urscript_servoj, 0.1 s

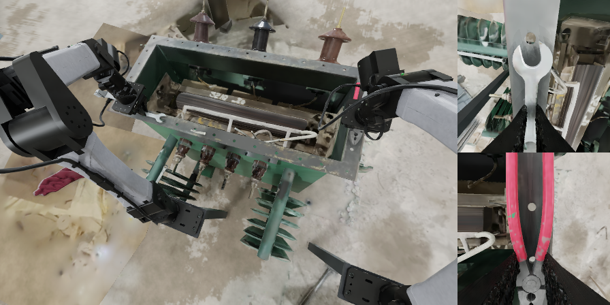R joints 24 120 84 -43 9 22, 406 -144 870, 24 -8 -97, 0 -100 8, 30. L joints 38 112 77 -56 -3 -53, 267 508 879, -6 1 -100, 100 0 -6, 12. Camera 79 27 1461, 22 24 -94, 33 -93 -16
servoj([0.4132, 2.0917, 1.4670, -0.7486, 0.1634, 0.3823]) # right
rq_move(172) # right
servoj([0.6577, 1.9613, 1.3374, -0.9838, -0.0458, -0.9230]) # left
rq_move(221) # left

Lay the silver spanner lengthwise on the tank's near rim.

servoj([0.4130, 2.1024, 1.4478, -0.7303, 0.1591, 0.3771]) # right
rq_move(223) # right
servoj([0.6580, 1.9641, 1.3184, -0.9717, -0.0441, -0.9232]) # left
rq_move(255) # left
